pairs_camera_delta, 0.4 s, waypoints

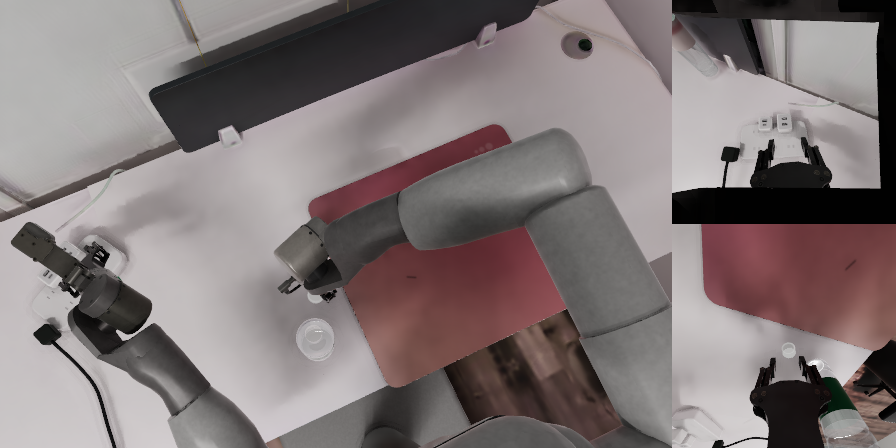R -37 108 986, 1 29 96, 70 69 -21, 43. L -449 69 952, -58 -18 79, 56 -79 23, 49. Camera 1038, 0 -29 -96

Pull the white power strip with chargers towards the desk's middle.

R: position x=-1 y=-30 z=-33 rotation rx=+0.3 ry=-0.3 rz=+0.2 grip=+1 | L: position x=-6 y=-3 z=-1 rotation rx=-0.7 ry=-0.4 rz=-0.3 grip=-1
